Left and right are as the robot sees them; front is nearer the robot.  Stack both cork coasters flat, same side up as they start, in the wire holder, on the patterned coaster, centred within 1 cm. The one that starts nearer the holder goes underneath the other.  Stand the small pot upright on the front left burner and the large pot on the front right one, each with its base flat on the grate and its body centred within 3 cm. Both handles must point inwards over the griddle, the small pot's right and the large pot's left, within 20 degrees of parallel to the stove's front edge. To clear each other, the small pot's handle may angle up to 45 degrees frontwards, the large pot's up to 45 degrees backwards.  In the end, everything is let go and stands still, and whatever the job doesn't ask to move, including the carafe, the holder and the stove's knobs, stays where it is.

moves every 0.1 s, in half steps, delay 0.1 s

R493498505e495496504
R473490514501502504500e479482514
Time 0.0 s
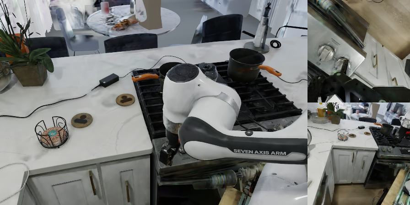C538 R519655379504598517440516422085e621580309

R441478531503504508500e457464528
R402466553506506511500e425444547
R366460577507508514500e393428569
R338462601505512515500e362418591
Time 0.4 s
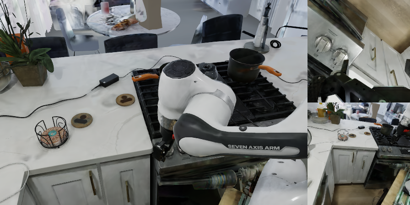C538 R511652382499598519438515423085e617577312

R316472622506514517500e337420608
R303484639504516518500e320430622
R295500648504516518500e312446634
R296516650502516518500e311466638
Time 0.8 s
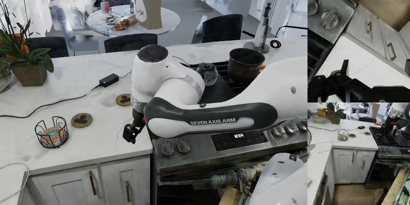C538 R486647396489597523433510426085e599567324

R306530647502516518500e321488635
R324538638502516518500e336506625
R349540625503514516500e361518610
R380536604505512513500e391522589
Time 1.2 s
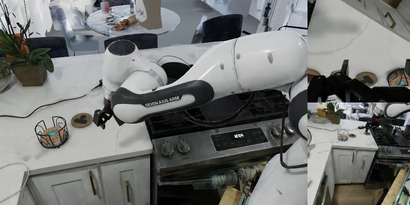C538 R460651414480595525428503431085e576564341

R416524576503510509500e424520563
R448510546504506505500e456514537
R473496524503504503500
R486490514
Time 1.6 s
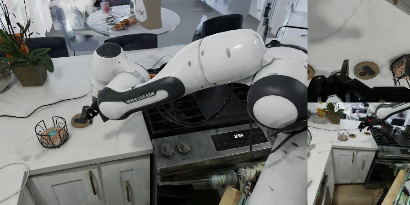C538 R448656424477594525425500434085e564567351

R493488509
R496492508
R498494507
R500496506
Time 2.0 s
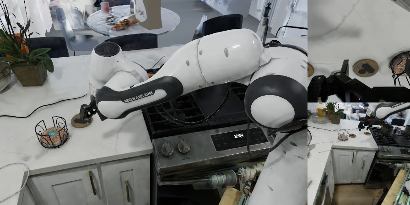C538 R447655425477594526425500434085e563567351

R499498504
hold
hold
hold
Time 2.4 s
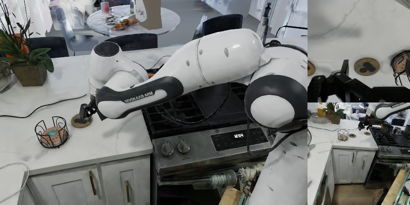C538 R447655425477593527424500434085e563567351

hold
R488510515500500500481
R476518528501502502481
R459532546501502502484
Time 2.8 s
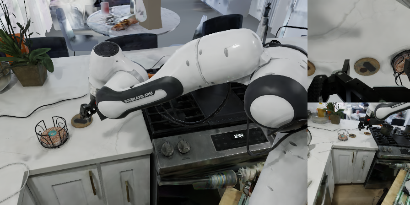C538 R446655426477593527424500435078e562567352

R447542561501504502493
R445544562
R440544565500504500500
R437544569500506500500
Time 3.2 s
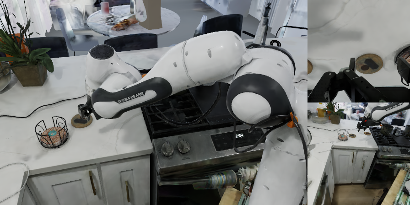C538 R441661433477593528423500436066e556570357

R438538566
R437540569501506502500
R436540571
R440538565
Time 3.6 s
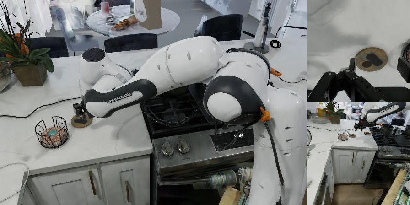C538 R433667442477593529422500438066e547576364

R439540568501504502500
R438540571500506500500
R441538567
R440540570500506500500
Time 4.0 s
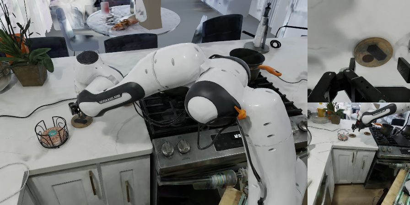C538 R425672451477592530421500439066e538584371

R442542569499506498500
R447538565499506498500
R445540566499506498500
R442542569499506498500
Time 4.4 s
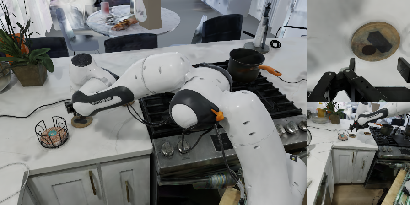C538 R417678460476592532419500441066e531595377

R445538566499506496500
R448546563499506496500
R449552560499506498500
R464556542
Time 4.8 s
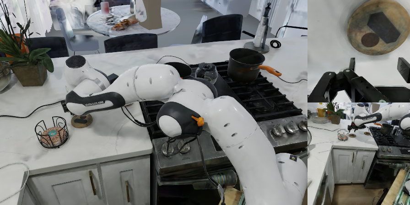C538 R410684469478592533418500443066e524608382

R479556524
R501542502
R517522483
R541504465497506499500
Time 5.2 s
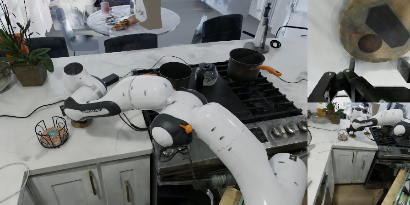C538 R406693472478592533417501444066e520619384

R566504445495510498500
R570504446494508496500
R586504430492510494500
R595504420492510494500
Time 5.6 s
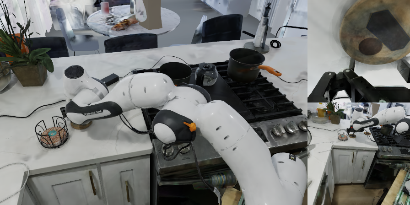C538 R408693468478591535416500446066e521612382

R589504427492510494500
R594504416492508494500
R595502407492508494500
R586502419494508496500
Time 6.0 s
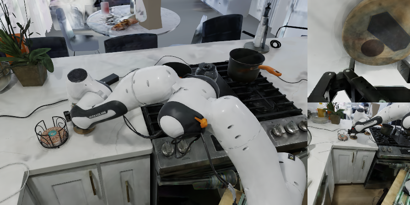C538 R415693460480592534414500449066e525602378

R587502410494508496500
R585502404494508496500
R576502416494506496500
R578502409494504496500
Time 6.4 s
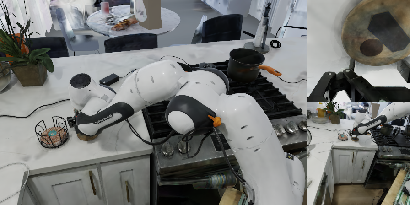C538 R421693450482592534412500452066e529593372

R577502405494504496500
R569502419495504498500
R568502415495504498500
R565502418495504498500
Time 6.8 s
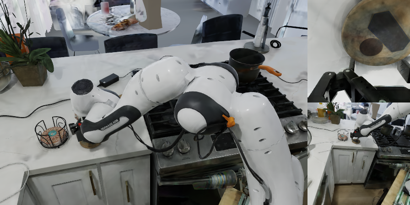C538 R427693440483593533411500454066e533586367

R560502424495502498500
R556502436
R550502444
R545500452
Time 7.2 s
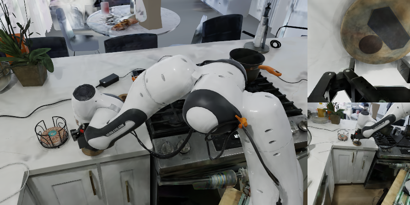C538 R431693431484593532411500454066e537582363

R542500456
R539500459
R535500462
R534500469
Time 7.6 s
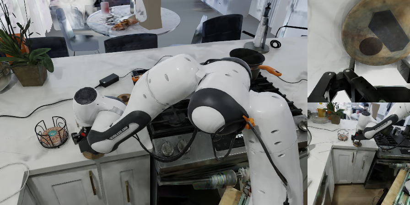C538 R433693427484593532411500454066e539580362

R534500469
R534500469
R532500472497502499500
R530500477
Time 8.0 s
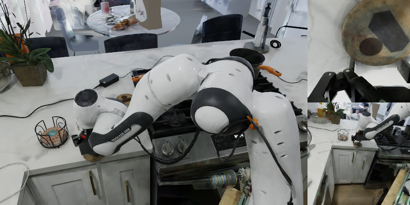C538 R434693424484593532411500454066e540579361

R528500482
R527500486
R525500487
R524500490
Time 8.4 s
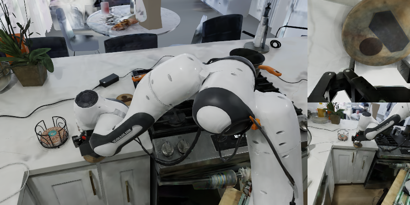C538 R435693423484594531411500455066e541578360

R518500491
R511500494
R504500499
hold
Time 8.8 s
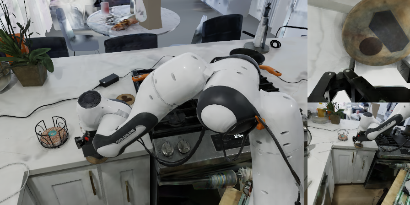C538 R438693422485594531411500455066e542577359

R497500503
R497500503
R497500503
R497500503
R497500503
R497500503
R497500503
R497500503
R497500503
R497500503
R496500501
R496500501
R496500501
R496500501
R496500501
R496500501
R495482504
R494466508
R498450501509494490500
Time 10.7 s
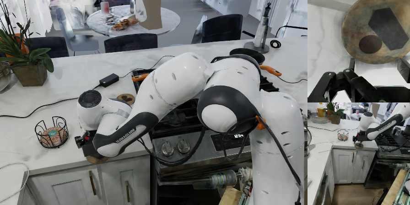C538 R437692422484594531411500455066e543577359

R507442491517490483500
R514444474529484473500
R520448461536482468500
R523454456539482467500
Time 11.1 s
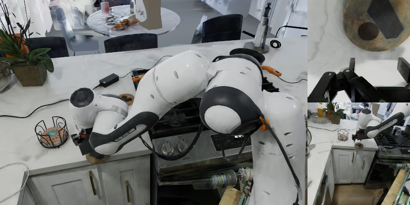C538 R436686422489592539414510450066e543576357

R525456455541480466500
R527458461541480466500
R527460463544482468500
R527470463544482468500
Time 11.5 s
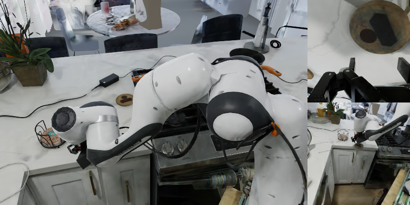C538 R438681415498583555424535445066e543575352

R528478460544480468500
R532488457544480468500
R533498456542480468500
R535504454542480468500
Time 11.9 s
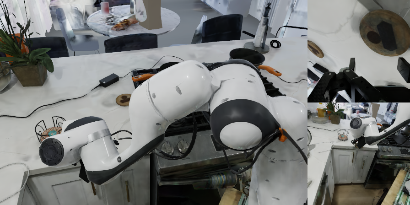C538 R440678409504569572438558448066e542575347

R532504453544480468500
R532502453544478468500
R530502451544478468500
R528502454544478470500
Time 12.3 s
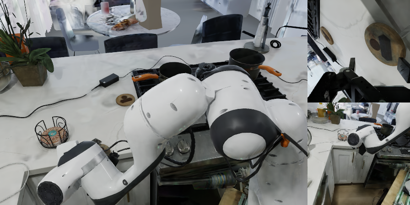C538 R444679402505552585455577456066e539576342

R529502456544478470500
R524512466544478470500
R519522474544476470500
R512532485544476468500
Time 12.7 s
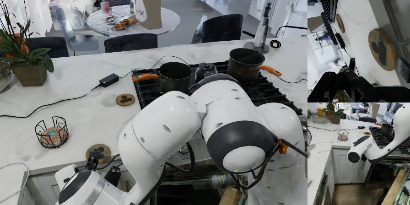C538 R447681396502532595473591469066e535579338

R508540493544476468500
R505542496544478468500
R504542499544478470500
R501528510534482477500
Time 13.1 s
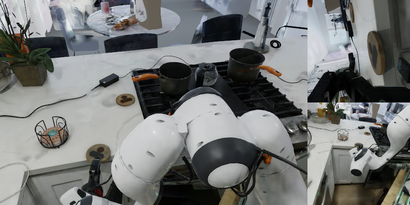C538 R447688395494513599490599487066e528586335

R498516520524488485500
R497502527514492491500
R497492527509496495500
R496488518508496497500
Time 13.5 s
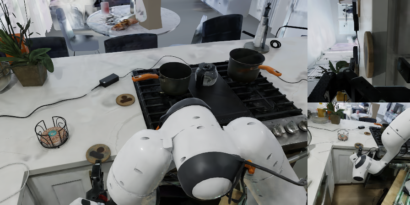C538 R448693397489502599499600497066e522591333

R496490514506496498500
R496494514
R498496518
R497498520
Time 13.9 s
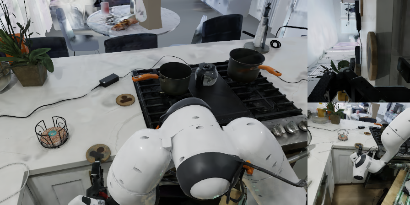C538 R447692400489501599499600499066e522591333

R498500518
R498500513
R498502507
R498502505
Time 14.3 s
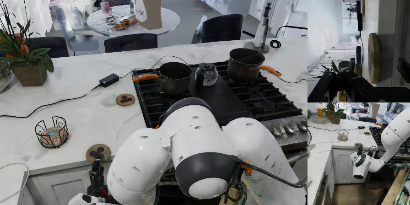C538 R447691402489499599500600501066e522592334

R497502503
R497502503
R498502505
R499502504
R501504502
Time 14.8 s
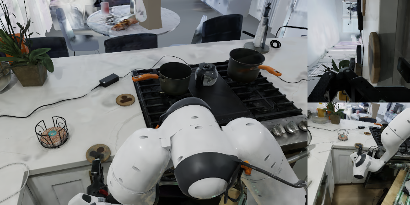C538 R447691402488499599500600501066e522592334

hold
hold
hold
hold
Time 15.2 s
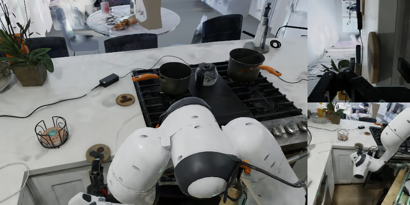C538 R447692402488500599500600500066e522592334

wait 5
R500496500500500500460
R499494503500500500460
R499494503500500500460
R499494503500500500460
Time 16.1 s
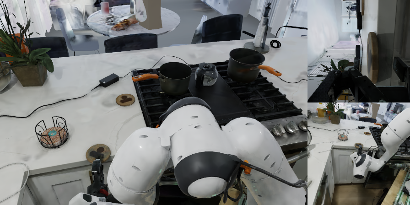C538 R447692402487500599500600500050e522592334

R501494502500500500460
R501494502500500500464
R501494504498502501472
R501494504498502501481
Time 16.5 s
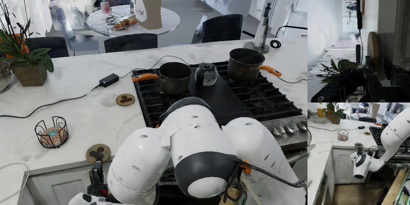C538 R446692402487499599500600501016e522592334

R499480504498500501490
R499466504497500499490
R481430513492494496490
R465400521489488493490
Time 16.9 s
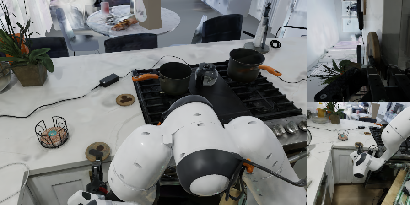C538 R446689403487500599499600500010e524590335

R447374531483482493490
R439360538480480492490
R435386540480480492490
R432418536482480491490
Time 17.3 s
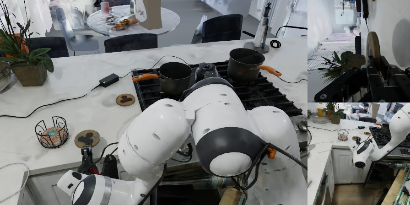C538 R436672408479508597501600492010e533581339

R428452531485482493490
R416480532487484492490
R403494532489486493490
R394500535489486493490
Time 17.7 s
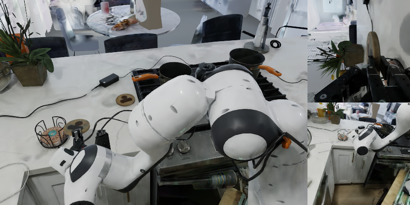C538 R428662413470518594505598483010e540576343

R411506529494490494490
R405512531494490494490
R405514531494490494490
R405514531492490496490
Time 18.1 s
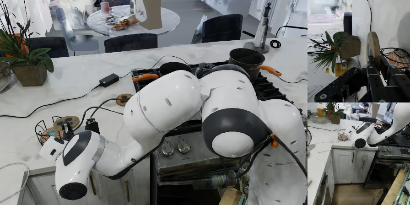C538 R417661417465524591509597478010e537578346

R413512530492490496490
R426514524495494498490
R436516518497494497490
R443516514497496497490
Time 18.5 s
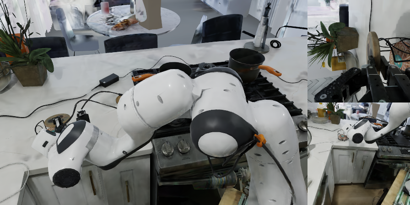C538 R408660421460527588511596475010e534581348

R449518512497496497490
R453516512
R457516511495498498490
R459518510
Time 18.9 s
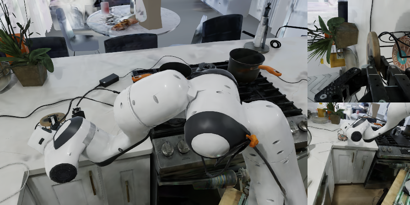C538 R404660422458528586512596475010e532583349

R459518510
R463520509495500498490
R468520507
R474522505
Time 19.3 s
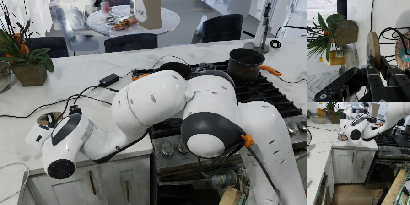C538 R401659423457529585513596474010e530584350

R480520503
R481520500
R483520500
R483520500
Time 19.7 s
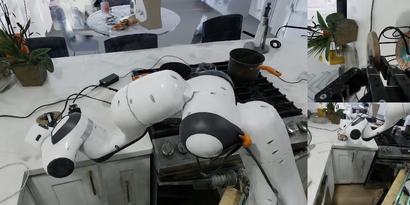C538 R400660424456530585513596474010e530584351

R483518500
R487514498
R490506497
R497500497
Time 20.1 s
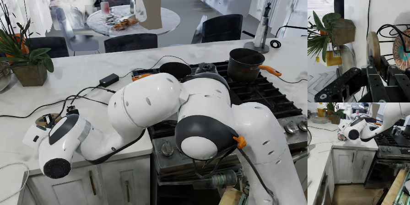C538 R398662424457531585514595472010e528586351

R501496497
R504496499
R504496501
R506498500
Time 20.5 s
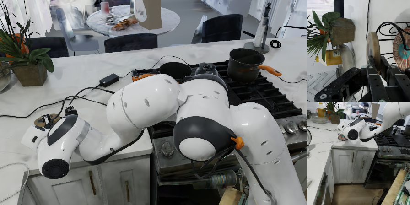C538 R397662424457531585514595472010e527587351

R506498500
R506498500
R506498500
R506498500
R506498500
R506498500
R506498500
R506498500
R506498500
R506498500
R504498499
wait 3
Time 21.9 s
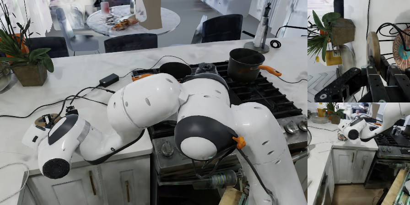C538 R398662424457531585514595472010e527586351

hold
R498508501
R499514503502502499490
R497528503504502501491
R495540504
R492554503508502504490
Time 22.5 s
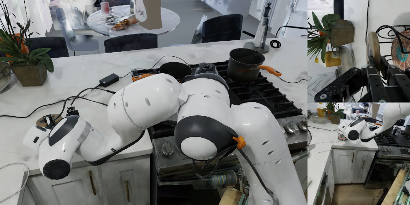C538 R399663424458531585515595472010e527587351

R489558500509500507490
R487548498509500507490
R484542497507498508490
R484534497507498508491
